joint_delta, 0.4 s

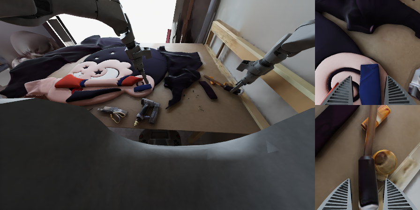R joints 37 -65 -154 -76 54 -32 36, 299 -574 68, 24 -8 -97, 67 -70 23, 73. L joints -21 30 122 -76 -59 41 -49, 354 118 113, 6 -22 -97, -97 -24 0, 73. Base. Head 0 54. Camera -227 27 557, 60 0 -80, 0 -100 0

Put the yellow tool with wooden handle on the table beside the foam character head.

R472508509518508513495501 L488505501494500503493501 B500500500
